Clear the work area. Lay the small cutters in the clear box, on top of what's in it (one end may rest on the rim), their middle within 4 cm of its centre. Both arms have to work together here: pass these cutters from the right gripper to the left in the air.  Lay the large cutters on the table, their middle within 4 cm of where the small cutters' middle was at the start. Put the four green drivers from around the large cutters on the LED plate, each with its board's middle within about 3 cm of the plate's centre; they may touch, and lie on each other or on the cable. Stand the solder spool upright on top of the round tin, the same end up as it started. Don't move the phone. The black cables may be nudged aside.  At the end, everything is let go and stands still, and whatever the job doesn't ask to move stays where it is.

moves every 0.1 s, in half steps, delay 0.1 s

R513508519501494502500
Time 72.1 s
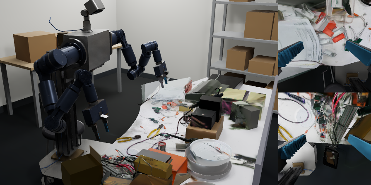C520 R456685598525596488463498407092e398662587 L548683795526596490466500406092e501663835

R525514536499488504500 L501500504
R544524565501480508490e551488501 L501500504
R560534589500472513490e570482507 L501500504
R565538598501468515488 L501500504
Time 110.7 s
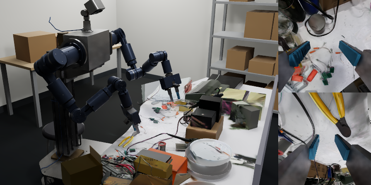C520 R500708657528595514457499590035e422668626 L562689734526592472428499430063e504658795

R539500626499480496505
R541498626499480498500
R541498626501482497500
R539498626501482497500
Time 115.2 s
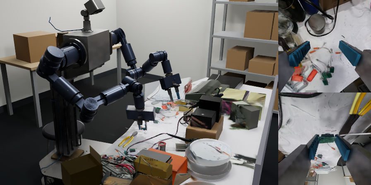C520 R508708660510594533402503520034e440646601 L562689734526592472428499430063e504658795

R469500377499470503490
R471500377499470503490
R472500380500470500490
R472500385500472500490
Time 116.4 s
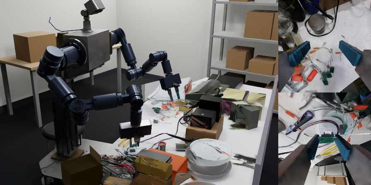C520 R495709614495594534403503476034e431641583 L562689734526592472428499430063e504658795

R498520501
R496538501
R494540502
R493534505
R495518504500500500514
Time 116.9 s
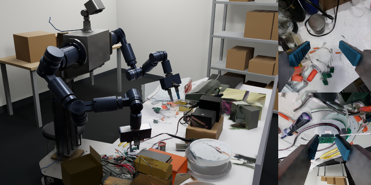C520 R495715614495594534403503477034e430643584 L562689734526592472428499430063e504658795

R498506501501500502506
hold
hold
hold
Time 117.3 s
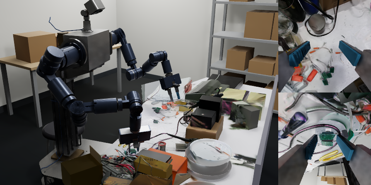C520 R494717614494594534403502477041e430643585 L562689734526592472428499430063e504658795

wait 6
R502472493
R503446486
R518452526500522500500
R529468570503544501500
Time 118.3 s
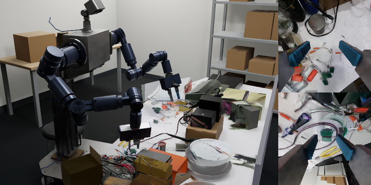C520 R496710614495594534402502480040e430642584 L562689734526592472428499430063e504658795

R535488604504554501500
R537498621504560501500e499550549
R537502627504560501500e503552563
R537502627504558501500
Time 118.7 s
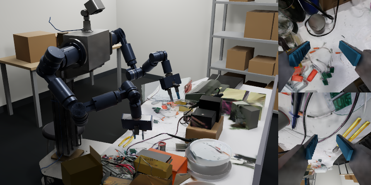C520 R503707636509593536403501524040e430648591 L562689734526592472428499430063e504658795

R536502625504558501500
R539500626504560501500
R537500627503560501500
R537500627502558499500
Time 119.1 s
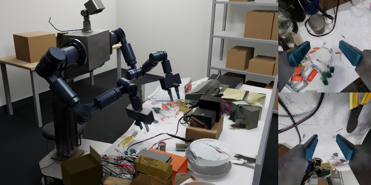C520 R512708661524592531424498565040e434656608 L562689734526592472428499430063e504658795

R537500627504560499500e519516631
R537500627504560501500e519502642
R535500628505558502500
R536498625504558501500
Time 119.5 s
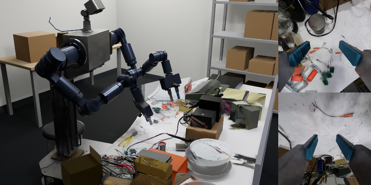C520 R519709687535592519463495593040e438657634 L562689734526592472428499430063e504658795

R530496606502548499500
R523494587502536499500
R516496556502524499500e523452551
R511496536500514500500e522462526
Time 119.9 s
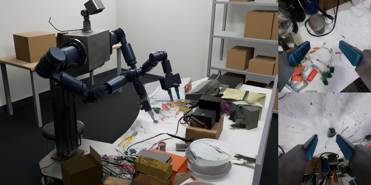C520 R525709707539592509496492600040e442649656 L562689734526592472428499430063e504658795

R507500513500506500500
R502498506
hold
hold
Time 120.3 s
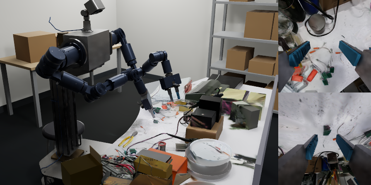C520 R526708710539592507500492600040e445645659 L562689734526592472428499430063e504658795

hold
R510524503497502499500
R517546507497502497500
R520546508
R518544504
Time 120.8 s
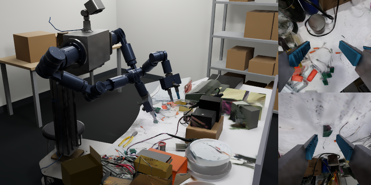C520 R528715711540591506501494600040e445643661 L562689734526592472428499430063e504658795

R513522500499500498460
R504504499500500500460
R502500499500500500478
R500500500500500500480
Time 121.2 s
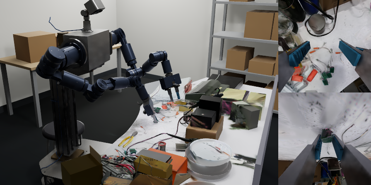C520 R530719711540591506501494600021e446641662 L562689734526592472428499430063e504658795

R500500500500500500480
R500500500500500500480
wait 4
R500474500
R499448498
R488446466500482500490
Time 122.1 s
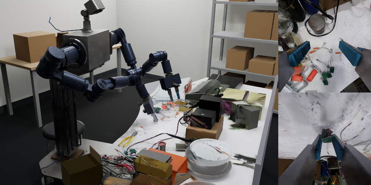C520 R530715711540591506500494600021e447641659 L562689734526592472428499430063e504658795

R476456432500464500490e520532365
R467482395498454501490e503538337
R459496381497444499490
R456502376500444500490
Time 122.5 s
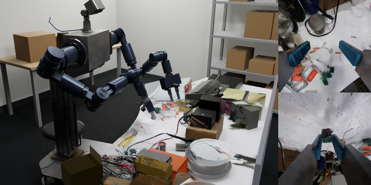C520 R525707697538591517470495595021e449646634 L562689734526592472428499430063e504658795

R455502380501444502490
R455502380501442502490
R455500380500442500490e453498393
R455498380500444500490e453492411
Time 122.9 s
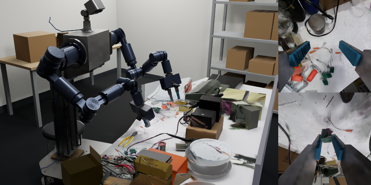C520 R515708672526591531431495572021e441648606 L562689734526592472428499430063e504658795

R454500383501444502490
R454498383501444502490
R454498383501444502490
R454498383501444502490
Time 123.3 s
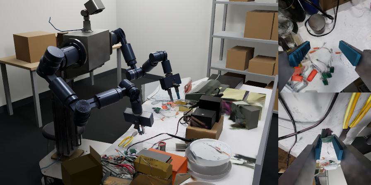C520 R504708648509591540406495534021e434644590 L562689734526592472428499430063e504658795

R456496382501444502490e491480474
R461498397501450502490e500488487
R465502413501456502490
R477514440500470500490
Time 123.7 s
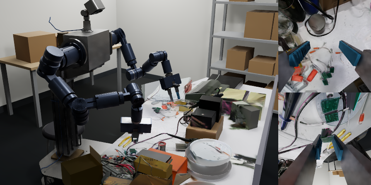C520 R495708625492591540400494494021e432640584 L562689734526592472428499430063e504658795

R487526464500484500490
R492532484500494500490
R496534495
R500520500500500500514e500516513
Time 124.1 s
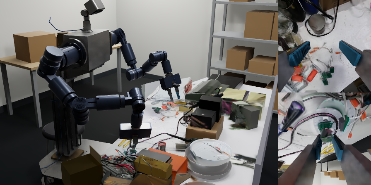C520 R493712617489591539402495483021e433639584 L562689734526592472428499430063e504658795

R500506500500500500508e502510512
hold
hold
hold
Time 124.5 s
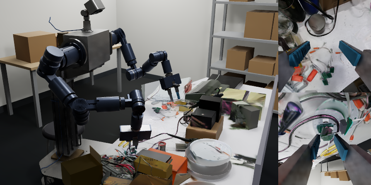C520 R493714617489591539402495483030e433640585 L562689734526592472428499430063e504658795

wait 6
R503474490
R507448478
R522440477498510501500
R534444482496522501500
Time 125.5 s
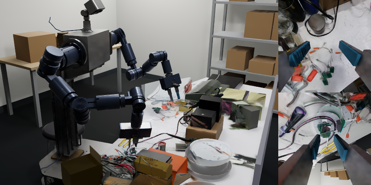C520 R494708615488591539401494484030e433638584 L562689734526592472428499430063e504658795

R547466494494542502508
R555486506492558501508e500516513
R558496513490560501510e503524520
R559500515490560501507
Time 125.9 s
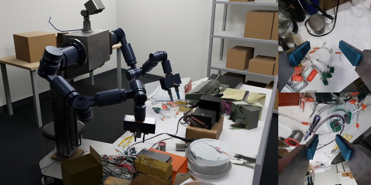C520 R504701614500593536402493520040e435637584 L562689734526592472428499430063e504658795

R559498515492560501509
R560498513490560501507
R560498515490560501508
R559498515490560501506e530512549
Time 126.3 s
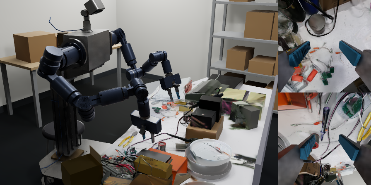C520 R517702616513596526423493563053e438639589 L562689734526592472428499430063e504658795

R556498514490558501508e534510554
R554498515492554501507
R540498511494538500500
R526498508496524501500
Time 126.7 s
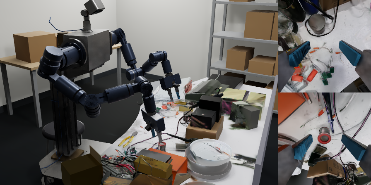C520 R528701619520597513455498589064e445639598 L562689734526592472428499430063e504658795

R511498502498512501500
R505498502
hold
hold
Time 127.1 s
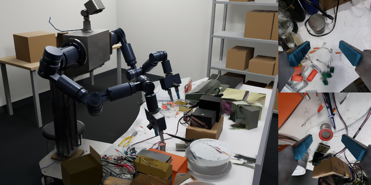C520 R530701619520597510462499593064e447638601 L562689734526592472428499430063e504658795

hold
R506518500
R513538502
R512548504
R511548507
R510542505
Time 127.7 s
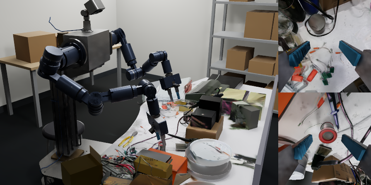C520 R533708619521597510463499593064e448639604 L562689734526592472428499430063e504658795

R508534504
R503518503500500500460
R501504502500500500460e502506512
R500500500500500500460e501506510
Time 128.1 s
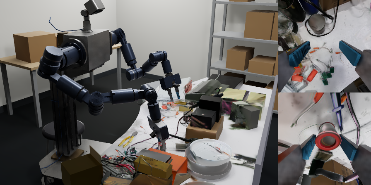C520 R534714620521597509463499593045e449640607 L562689734526592472428499430063e504658795

R501500502500500500460
R500500500500500500460
R500500500500500500460
hold
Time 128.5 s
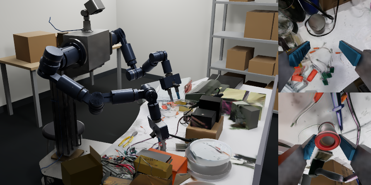C520 R534714620521597509463499593044e448641607 L562689734526592472428499430063e504658795

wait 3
R495474498
R488448496
R471438513
R454436531
R438462565
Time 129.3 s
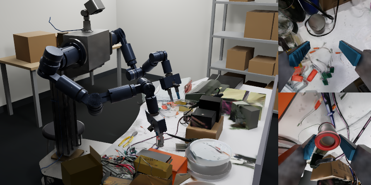C520 R530703622521597509463499593044e446642605 L562689734526592472428499430063e504658795

R429490591e468556529
R455504612500500500490e489544559
R486506622500504500490
R522506622500504500490
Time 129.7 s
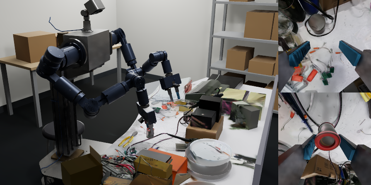C520 R519701642521597509464499593044e443649611 L562689734526592472428499430063e504658795

R546506617500506500490
R553504613500506500490
R552502611500504500490
R540510588500504500490
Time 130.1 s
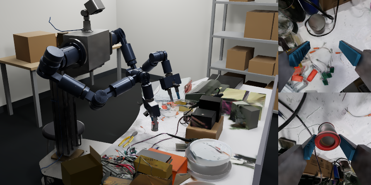C520 R527703666520598508468499595044e451644629 L562689734526592472428499430063e504658795

R530518566499504498490
R517530536
R510538522
R503542508
